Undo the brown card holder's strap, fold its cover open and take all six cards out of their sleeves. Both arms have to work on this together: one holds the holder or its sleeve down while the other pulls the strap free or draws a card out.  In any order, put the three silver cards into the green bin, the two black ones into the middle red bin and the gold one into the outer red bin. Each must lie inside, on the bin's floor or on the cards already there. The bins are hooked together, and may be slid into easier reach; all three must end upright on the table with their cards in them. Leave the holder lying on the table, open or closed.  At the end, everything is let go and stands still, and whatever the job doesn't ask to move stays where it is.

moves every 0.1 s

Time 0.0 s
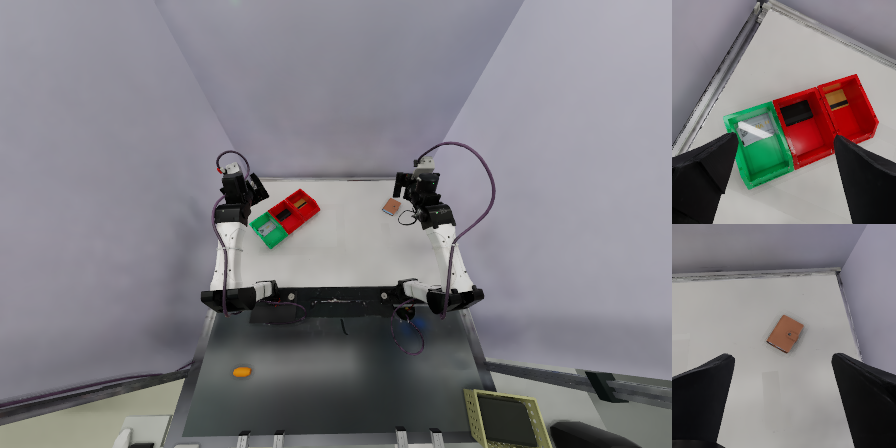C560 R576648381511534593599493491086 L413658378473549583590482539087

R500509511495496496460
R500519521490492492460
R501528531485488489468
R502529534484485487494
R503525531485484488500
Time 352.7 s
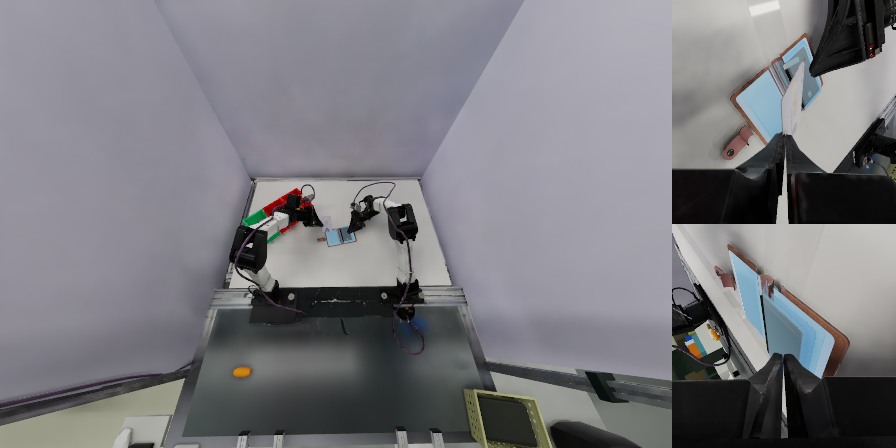C560 R518737376421558480556582513000 L484717376573562531569432475002

R514542493502498485500 L458502514521507524500
R514542493502498485500 L456503513519508525500
R514541494502498486500 L454503513517509526500
R515541494502499486500 L454502512516509527500
R515542494502498485500 L453501511515510527500
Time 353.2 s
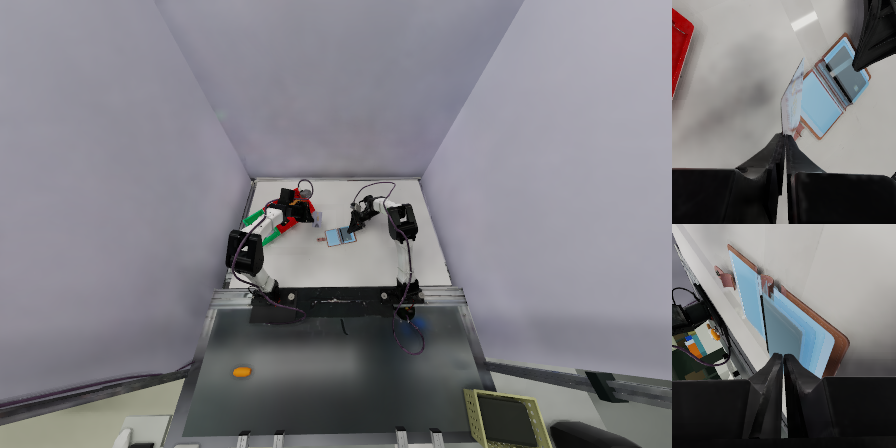C560 R518737376421558480556582513000 L471713381561569539578458454002

R514541493502498486500 L452501507514511528500
R514542493502498486500 L451500507512511528500
R514542494502498485500 L450500506511512529500
R514542493502498485500 L449501504509513529500
R514541493502498486500 L449501502508513530500
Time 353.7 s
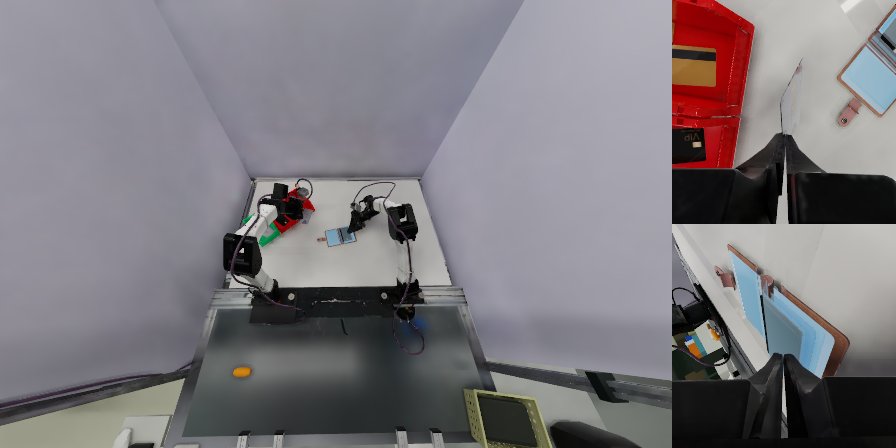C560 R518737376421558480556582513000 L457710384547577543577488438002

R515541494502499486500 L449501501506514530500
R515542494502499485500 L449500500504515530500
R514541493502498486500 L449500499503516529500
R514542493502498485500 L449502497501516529500
R514542493502498485500 L449505495499516530500
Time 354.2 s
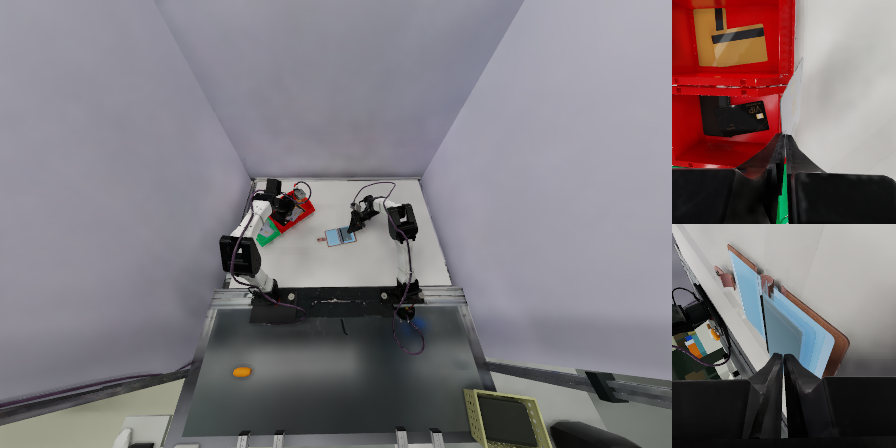C560 R518737376421558480556582513000 L443707385532584544564515425002

R514542494502498485500 L451507494496517529500
R515542494502498485500 L452508494493518528500
R515541494502499486500 L453511494491519527500
R515541494502499486500 L453517492488519527500
R514542494502498485500 L455520489485519526500
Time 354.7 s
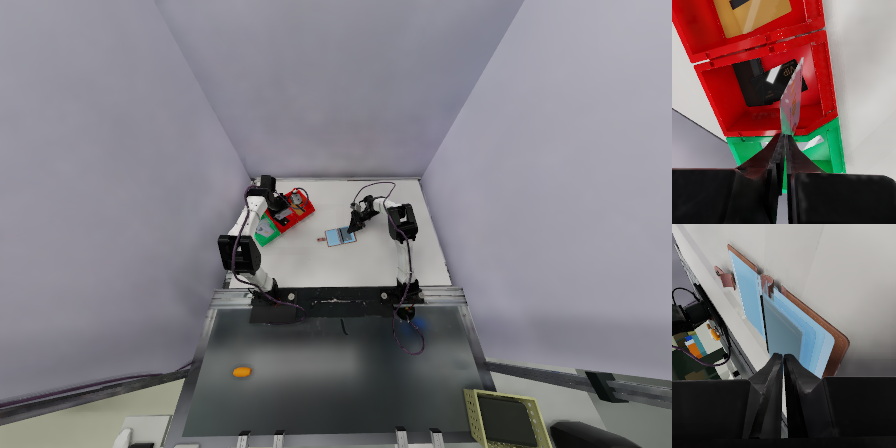C560 R518737376421558480556582513000 L430704385516591538541529414002

R514541493502498486500 L456519488484520526500
R514542493502498486500 L457516488483520524500
R515541494502498485500 L458515486482521523500
R514541493502498485500 L459515485481521522500
R514541493502498486500 L460515484480522521500
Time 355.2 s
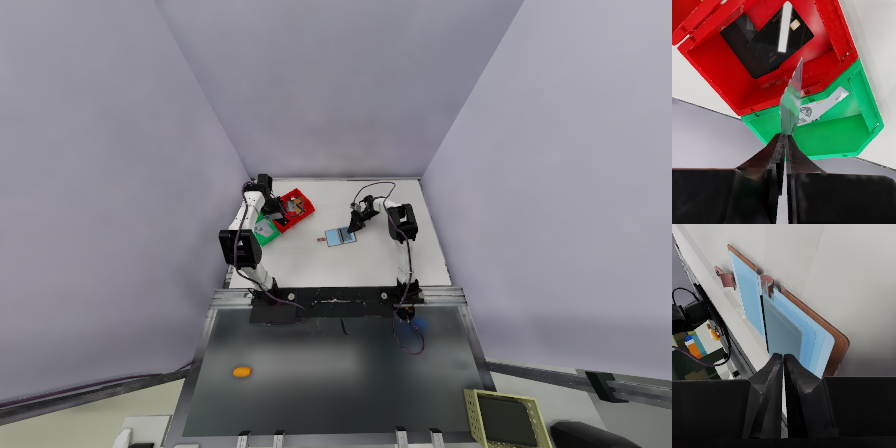C560 R518737376421558480556582513000 L418706383502597525514525404002

R514541494502498486500 L461514483479522519500
R515541494502498486500 L462513482478523518500
R514541494502498485500 L470512484482517514500
R514542493502498485500 L473512483482516513500
R514541493502498486500 L476511483482515512500
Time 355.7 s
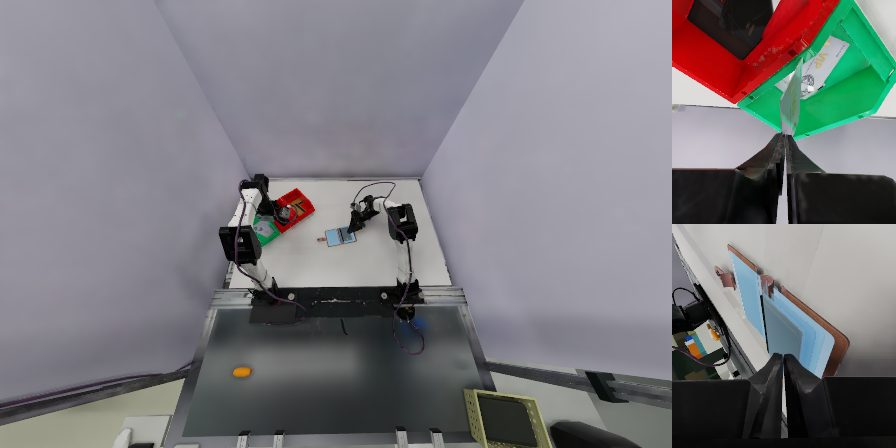C560 R518737376421558480556582513000 L409706381492599514490514401002

R515541494502499486500 L476511484482515511500
R515542494502498485500 L479512486484511509500
R514542493502498485500 L480512485484509508500
R514541493502498486500 L481511486485509508500
R514542494502498486500 L481511486484509509500
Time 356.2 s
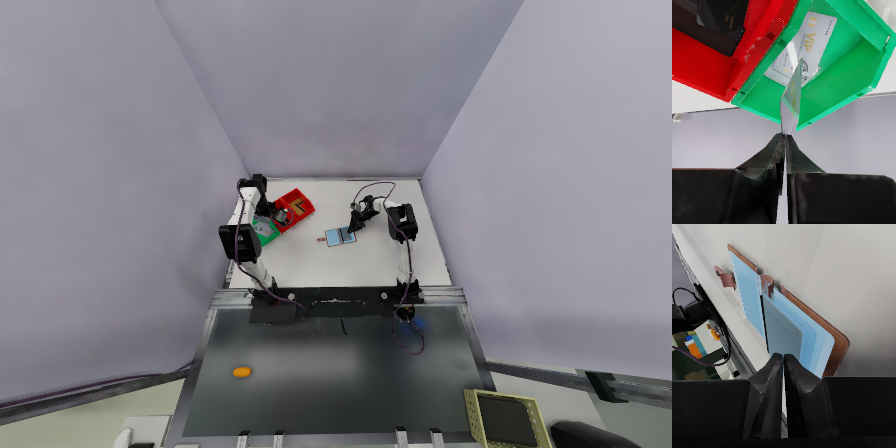C560 R518737376421558480556582513000 L406705380488599508477505403002

R515541494502498485500 L480511485484510509500
R514541493502498485500 L480511485484510509500
R514541493502498486500 L482511485486507507500
R515542494502498486500 L485511487487505506500
R515541494502498486500 L488511488488503505500
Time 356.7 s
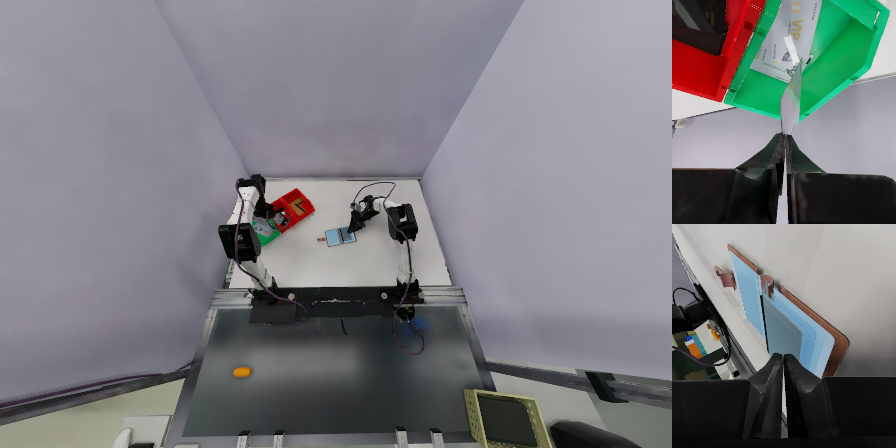C560 R518737376421558480556582513000 L403705379484599504469499405002

R514541494502498485500 L489512489489502505500
R514541493502498485500 L490512489490501505500
R514541493502498486500 L490512489490501505500
R515541494502498486500 L491511490491500504500
R514542494502498485500 L493508491493500503500
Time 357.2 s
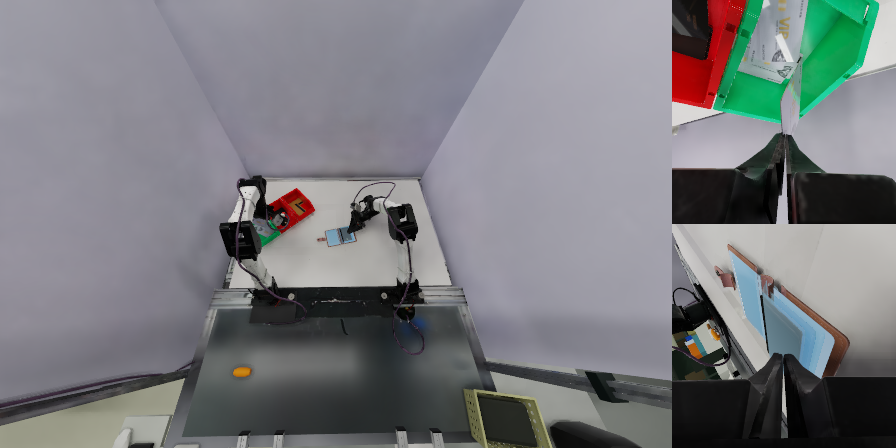C560 R518737376421558480556582513000 L401707377481598498468492406002

R514541493502498485500 L496504494496500501500
R514542493502498486500 L499501496
R515542494502498486500 L501501498
R515542494502498485500
R514542493502498485500
R514541493502498486500
R514541494502498486500
R515542494502498486500 L501516501
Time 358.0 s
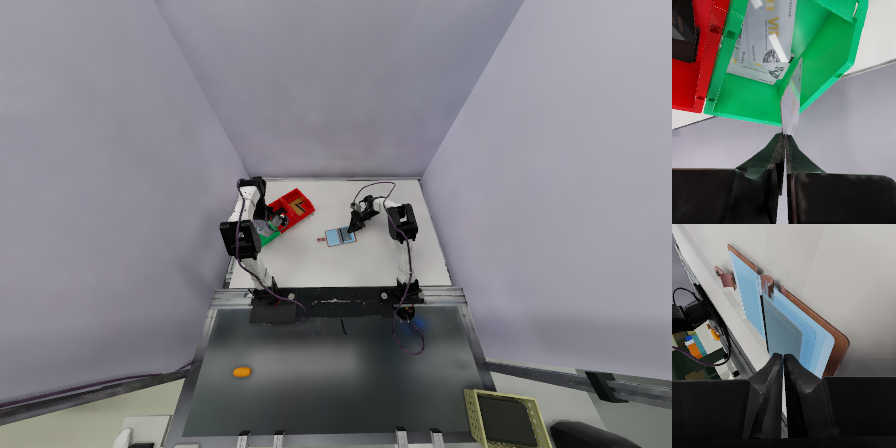C560 R518737376421558480556582513000 L400708376480598495468488406002

R514541494502498485500 L501530502
R514542494502498485500 L501533504
R514542493502498486500 L500535510504499500500
R515541494502498486500 L500536514506499500500
R515541494502498486500 L500536513505499500500
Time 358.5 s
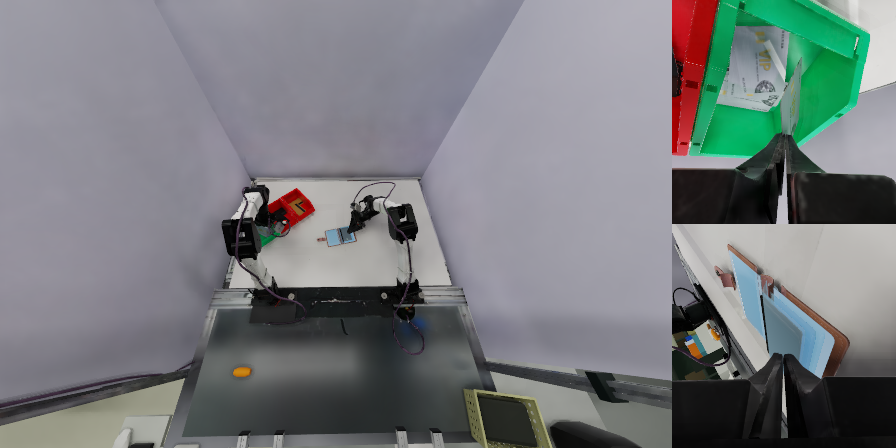C560 R518737376421558480556582513000 L400721373480598491468485407002

R514542493502498485500 L500532512505499500500
R514541493502498485500 L500518514506499500500
R514541493502498486500 L500508513506499500500
R515542494502498486500 L500502512505499500515
R515541494502498486500 L500502508504499500515
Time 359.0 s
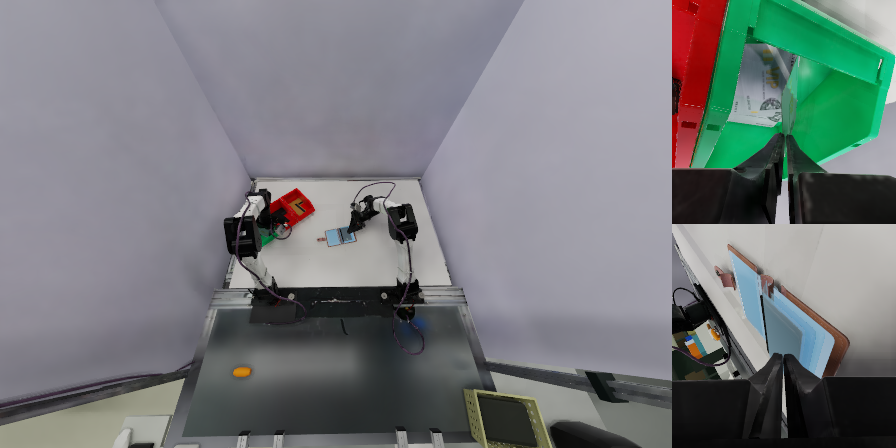C560 R518737376421558480556582513000 L400727375480598493468487406010

R514541493502498485500 L501502507503499500512
R514541493502498485500 L501502505
R514541493502498486500 L501502503
R515542494502498486500
R515542494502498486500 L502496500
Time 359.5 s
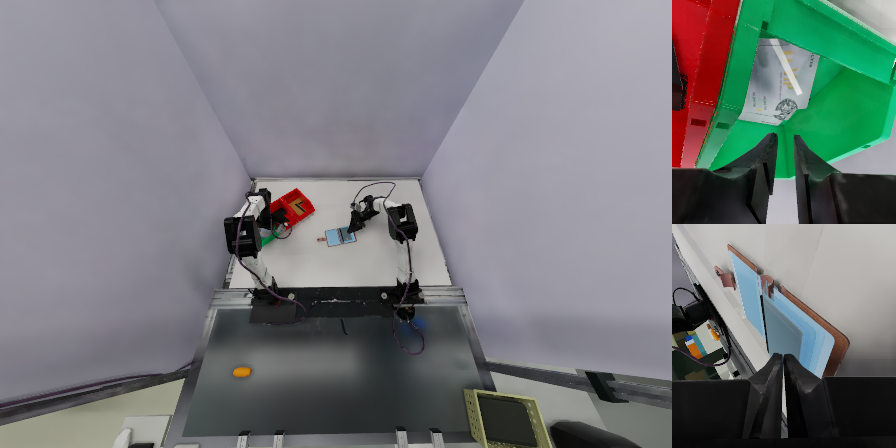C560 R518737376421558480556582513000 L400728377480598496468489406016

R514541493502498485500 L503491500
R514542493502498485500 L503479500
R514541493502498486500 L504467500
R514541494502498486500 L503454501
R514542494502498485500 L504448498
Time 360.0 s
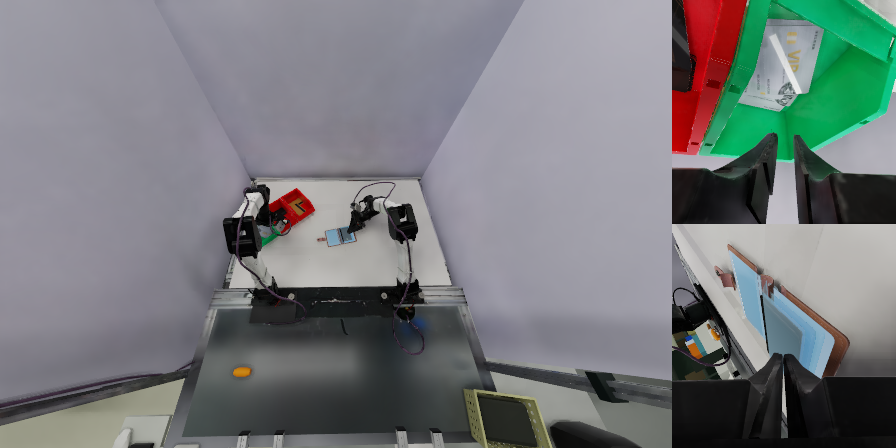C560 R518737376421558480556582513000 L399721378480598496469490405016

R514542493502498485500 L511458498503495498495
R514542494502498485500 L519471499508489495495
R515542494502498485500 L526482500512484493500
R515541494502498486500 L530483505516481491500
R515541494502498486500 L531484508519480490500
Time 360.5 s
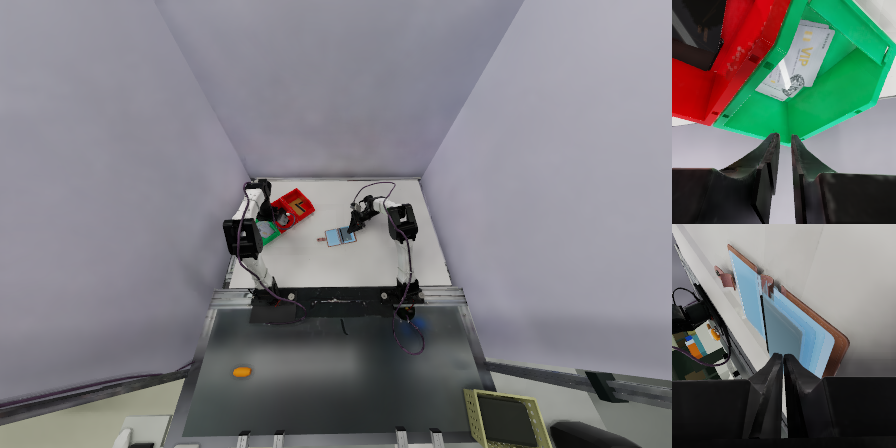C560 R518737376421558480556582513000 L405714380484599502483499402012

R514541494502498485500 L531485510520479489500
R514541493502498485500 L532487511520479487500
R514541493502498486500 L534487513519478485500
R515541494502498486500 L536487514519478484500
R515542494502498485500 L537487514519478483500
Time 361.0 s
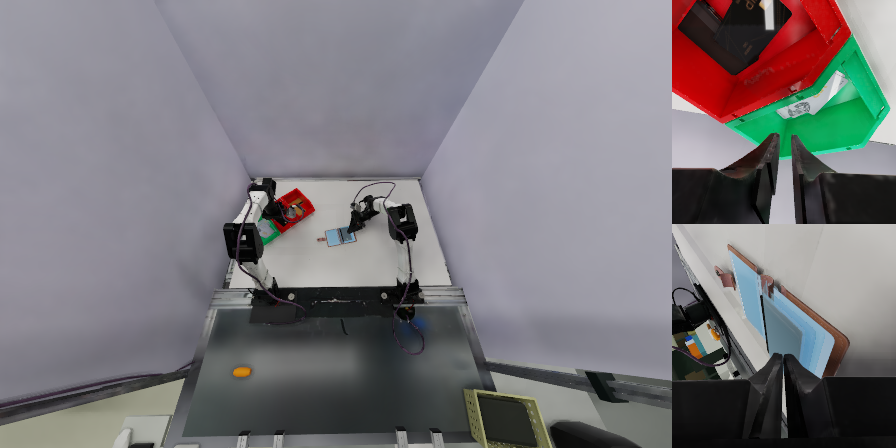C560 R518737376421558480556582513000 L415713382493598516509516402012

R514542493502498485500 L539488512518479482500
R514542493502498486500 L540486512518479481500
R514541494502498486500 L541485513517479479500
R515542494502498486500 L543484513516480478500
R514542493502498485500 L544485513515480476500
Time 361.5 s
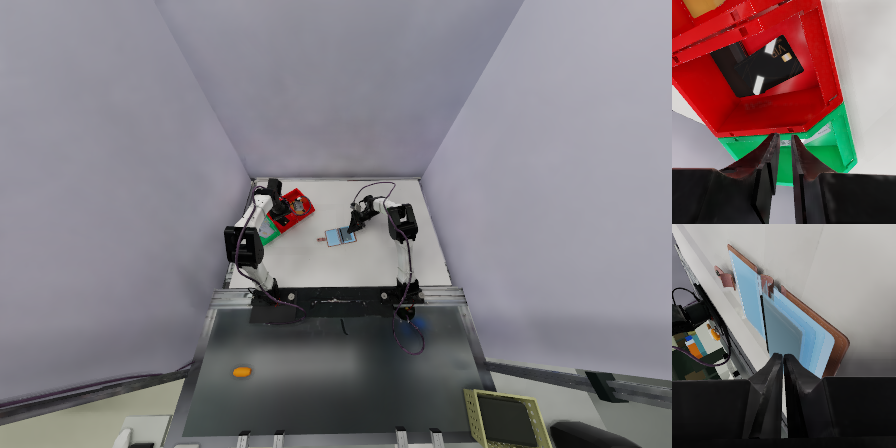C560 R518737376421558480556582513000 L428714384505596529536525410012

R514542493502498485500 L545486512515481476500
R514541493502498486500 L547488511512481475500
R515541494502498486500 L549489511510482474500
R515541494502498485500 L551491512508482473500
R514542493502498485500 L551493510506482472500
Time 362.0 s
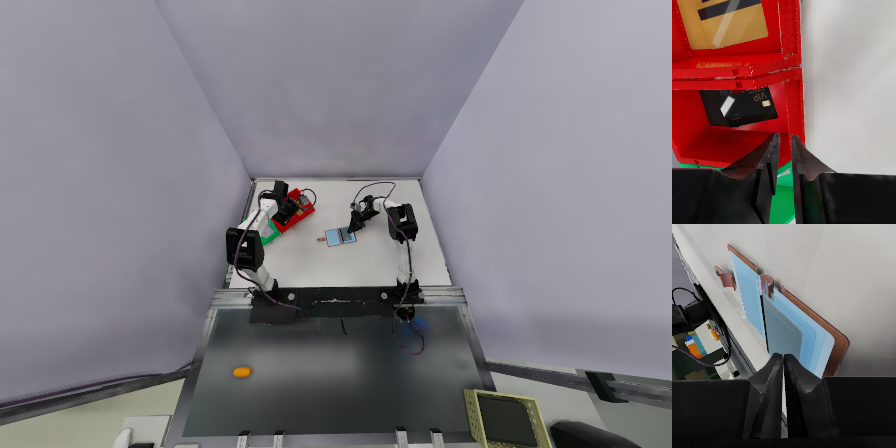C560 R518737376421558480556582513000 L442716385519591537561518423012

R514542493502498485500 L552494508504483472500
R515542494502498485500 L553494508503483472500
R515541494502499486500 L553495507501484472500
R515541494502498486500 L554497506499484472500
R514542494502498485500 L554499505497485472500
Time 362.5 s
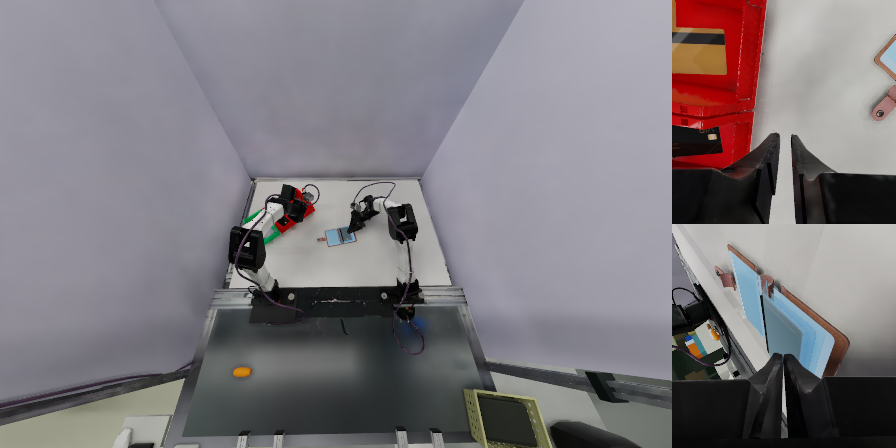C560 R518737376421558480556582513000 L458719385534585540579497438012

R514541493502498485500 L554502504496486473500
R514541493502498486500 L554504502493487473500
R515542494502498485500 L553505501491487474500
R514541494502498485500 L553504500491487474500
R514541493502498485500 L553503499490487474500
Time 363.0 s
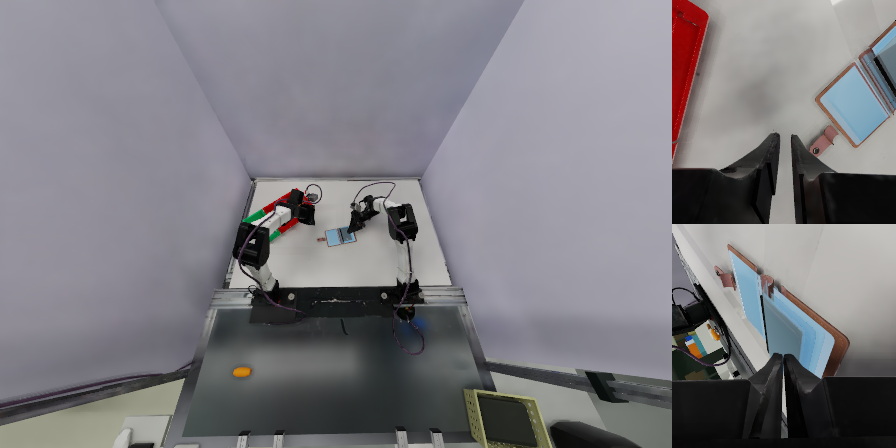C560 R518737376421558480556582513000 L473725382548580536584469456012

R515542494502498486500 L552503496489488474500
R515541494502498486500 L551502496487489475500
R515541494502498486500 L550502495486489476500
R514541493502498485500 L549502494485490477500
R514542493502498485500 L548502491485491477500
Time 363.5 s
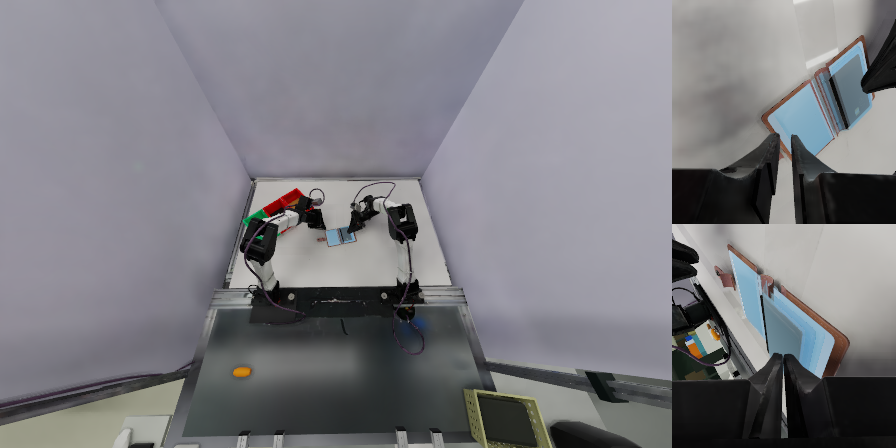C560 R518737376421558480556582513000 L488732378560575528580444479012

R514541493502498485500 L546501490484491478500
R514541494502498486500 L535496494490494482500
R515542494502498486500 L533494495490495484500
R515541494502498486500 L530493496491496485500
R514541494502498485500 L530495495490496486500
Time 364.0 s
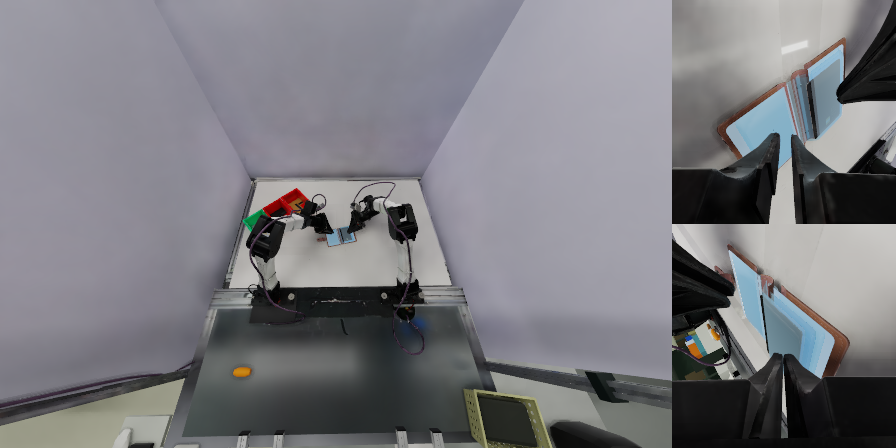C560 R518737376421558480556582513000 L498736374568570522572431499012

R514541493502498485500 L524495495493498489500
R514541493502498486500 L521494495495499490500
R515542494502498485500 L519492496496499490500
R514542494502498485500 L519493496497500490500
R514542493502498485500 L519494495497500491500
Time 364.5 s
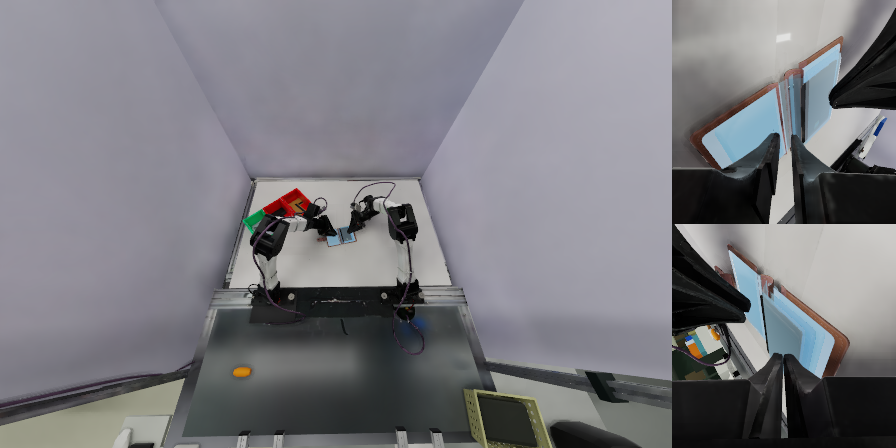C560 R518737376421558480556582513000 L502738372571568519567427511012

R515541494502498486500 L518494495497501491500
R515541494502498486500 L517493496497501491500
R515542494502498485500 L517493497497501491500
R514541493502498485500 L515493497499501492500
R514541493502498485500 L512493498501502494500
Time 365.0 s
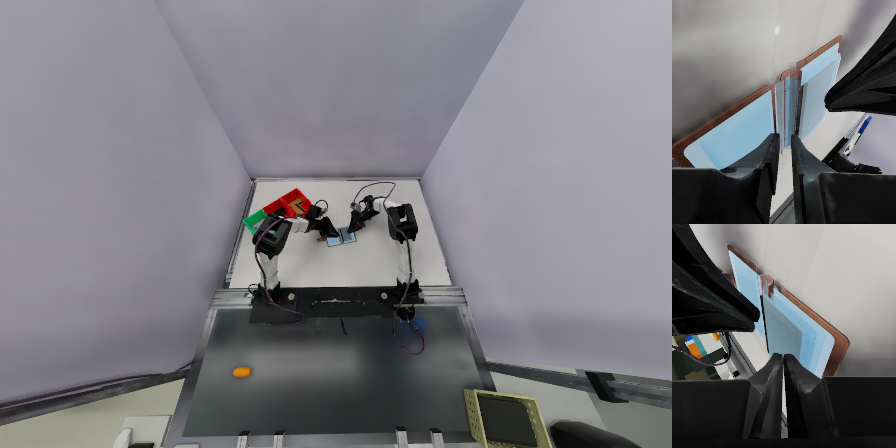C560 R518737376421558480556582513000 L505739371574565516563424517012

R514542494502498486500 L510493498502503495500
R515542494502498485500 L509492499502503496500
R515542494502498485500 L508492499502503496500
R514542494502498485500 L508492499502503496500
R514541494502498485500 L507493499503503496500
